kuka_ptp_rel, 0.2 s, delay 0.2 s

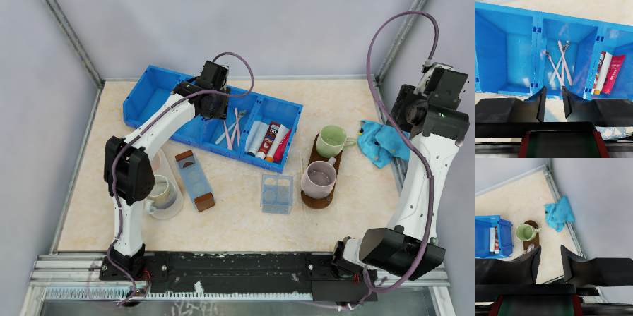R joints -23 76 93 -59 0 0, 309 -433 316, 68 -27 -68, -38 -93 -1, 45. L joints -30 119 111 -44 -10 -15, 462 59 159, 60 -16 -79, -21 -98 3, 34. Camera -159 -26 964, 49 2 -87, 0 -100 -3

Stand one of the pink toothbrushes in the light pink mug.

L: PTP_REL {A1 -0.20, A2 2.93, A3 3.51, A4 -0.93, A5 0.24, A6 0.90}
L: GRIP(35.1)
